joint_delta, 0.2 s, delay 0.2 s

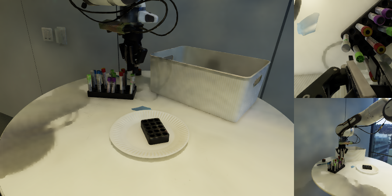R joints 5 9 -7 -105 1 115 21, 604 -23 111, 0 1 -100, 41 91 1, 30. Camera -57 -355 346, 83 34 -44, 39 -92 3

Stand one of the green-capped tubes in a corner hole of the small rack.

R502506498496501510499500
